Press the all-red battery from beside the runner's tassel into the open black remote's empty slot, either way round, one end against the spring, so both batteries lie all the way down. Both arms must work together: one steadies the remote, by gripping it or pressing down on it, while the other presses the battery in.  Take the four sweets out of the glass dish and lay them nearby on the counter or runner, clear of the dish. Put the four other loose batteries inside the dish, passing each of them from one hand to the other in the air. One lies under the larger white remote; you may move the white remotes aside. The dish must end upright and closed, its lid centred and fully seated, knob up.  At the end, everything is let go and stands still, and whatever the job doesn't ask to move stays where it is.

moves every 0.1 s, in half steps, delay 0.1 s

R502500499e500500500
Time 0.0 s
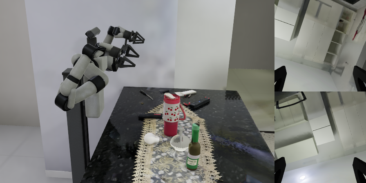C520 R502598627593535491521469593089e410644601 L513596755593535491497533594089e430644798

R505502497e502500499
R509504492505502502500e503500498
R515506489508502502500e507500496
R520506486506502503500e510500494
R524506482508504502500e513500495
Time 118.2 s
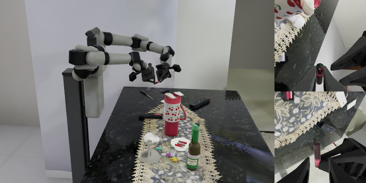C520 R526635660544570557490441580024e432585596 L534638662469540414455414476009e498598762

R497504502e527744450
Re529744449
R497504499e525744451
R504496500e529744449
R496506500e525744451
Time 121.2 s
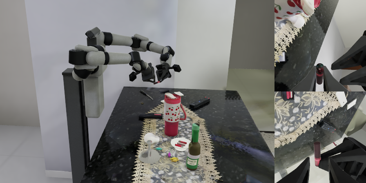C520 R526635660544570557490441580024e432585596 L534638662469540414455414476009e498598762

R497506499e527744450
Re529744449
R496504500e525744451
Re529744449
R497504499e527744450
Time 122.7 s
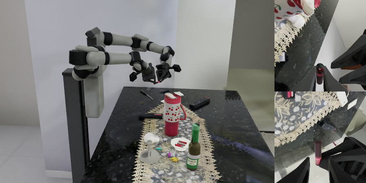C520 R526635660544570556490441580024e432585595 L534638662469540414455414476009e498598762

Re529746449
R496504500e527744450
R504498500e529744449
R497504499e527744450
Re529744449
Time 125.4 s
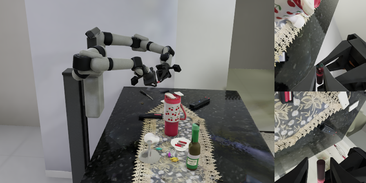C520 R528642664544570557490441580028e436591594 L534638662469540414455414476009e498598762

hold
R500500500500500500480
R500500500500500500480
R500500500500500500490
hold
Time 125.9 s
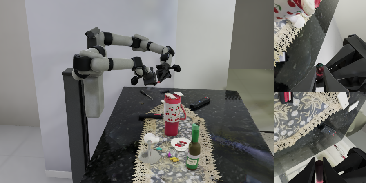C520 R528642664544569557490441580009e437591594 L534638662469540414455414476009e498598762

hold
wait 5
L500498500500500500525
L500498500500500500525
L500500500500500500515
hold
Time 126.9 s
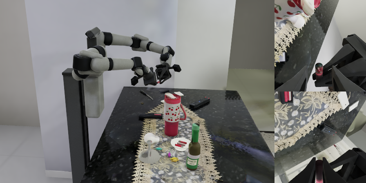C520 R529642664544569557490441580009e437591594 L534638662469541414455414476033e498598762

hold
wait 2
L509490527501502497500
L516478553
L525480573503518477500
L524492578507536459500
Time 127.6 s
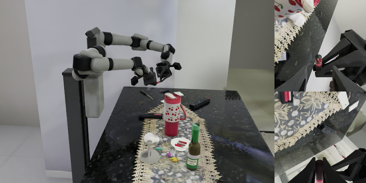C520 R529642664544569557490441580009e436591594 L536635668468543415450417477033e497598764

R491490480 L514500566508544457500
R479480459498502501500 L504516560511544459500
R476500422493508508500 L507512558509544456500
R477522398489512513500 L513504559507544452500
R479538386490514515500 L511502560509544451500
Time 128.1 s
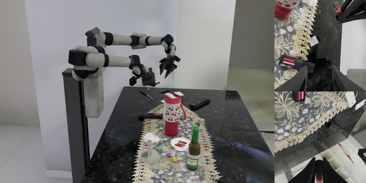C520 R526643650545574550497445584009e431585596 L542636686461565435414450501033e494596770

R475546383490512515500 L511502560510544453500
R477546382488514516500 L512504562510546453500
R476544385488514516500 L512504562510546453500
R478544388490514515500 L510506563510544453500
R480546387490514515500 L510508563510544453500
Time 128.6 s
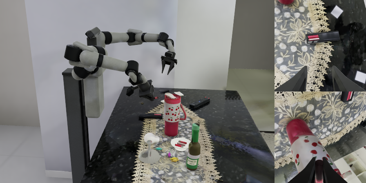C520 R523653622542583536513455588009e428582597 L545637698471584453407486533033e488592776

R499552393489514518500 L511508565511544455500e460482532
R518556398488514519500 L513508564511542455500e459482530
R551566420487514517500 L515508563512542452500
R568576441489514518500 L518500561508544449500
R588574469493514516500 L516502557507542452500
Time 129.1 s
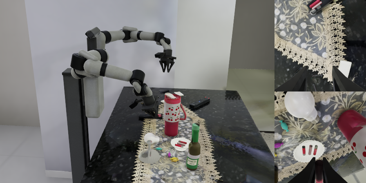C520 R530667590533593515534474590009e440597594 L549637715498595470434521572033e478588785

R598572486496512514500 L516508560508540454500
R602562497497508511500e623622534 L510508547507534464500
R604548496494506510500e633590560 L510504538505526472500
R579534506497504506500 L509502532503524473500
R558524518500502504500 L506502531503526473500
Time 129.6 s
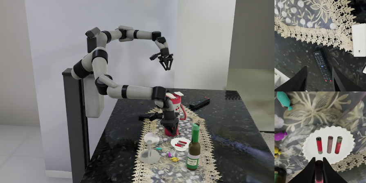C520 R549683582523597504548485587009e463621598 L553638725519594473463532587033e471588790

R532504516 L502504520503514485500
R516494516505496497500 L499504507
R506492515505496497500 L498502497
R503496510
R502496508
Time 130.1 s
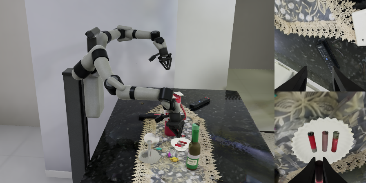C520 R555685583522598503549486586009e473623604 L553638729526593473474534590033e469588792

R502496508
R501498506
R501498506
R500498504
hold
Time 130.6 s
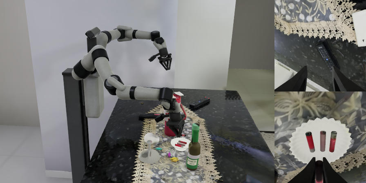C520 R555685583522597504548486586009e473623604 L553639728526593473474534590033e469588792

hold
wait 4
R500524500
R501546502
R500556504
R497556506
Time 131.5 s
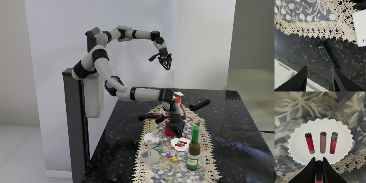C520 R555688583522597504547486587009e473625605 L553639728526593473474534590033e469588792

R502530503e502502503
R505508497e502492499
R505494493
R502492487
R500498491
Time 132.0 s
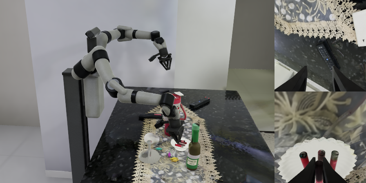C520 R555694586521598505546485587009e474627606 L553639728526593473474534590033e469588792

R502500492
R502502496
hold
hold
R501500502500500500510
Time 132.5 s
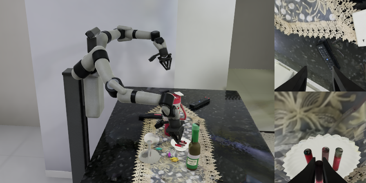C520 R555694584521598504547486587009e474627606 L553639728526593473474534590033e469588792

R500500500500500500510
R500500500500500500508
hold
hold
hold
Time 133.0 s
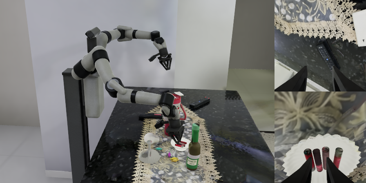C520 R555694584521598504547486587018e472626604 L553639728526593473474534590033e469588792

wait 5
R497472499497498499500
R495446498495498498500
R465424474488498495500
R437414453485498494500
R401428430482500496500
R381450420483500498500
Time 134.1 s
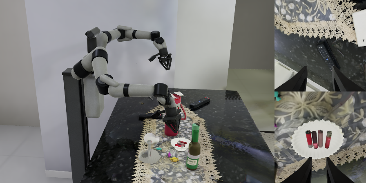C520 R549677583528596500543487589018e460617597 L553639728526593473474534590033e469588792

R370472429487498501500
R370478429486498499500
R374484431486498499500
R375494428484498500500
R409498446487498501500
